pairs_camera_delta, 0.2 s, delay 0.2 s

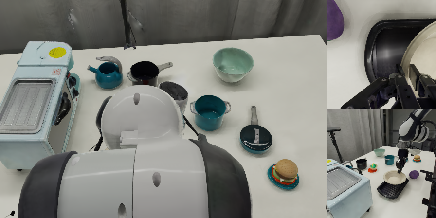R -57 167 951, -24 62 75, -97 -15 -18, 15. Camera 938, -1 -63 -77

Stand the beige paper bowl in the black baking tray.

position x=-5 y=+20 z=+23 rotation rx=+0.1 ry=+0.0 rz=-0.1 grip=-15
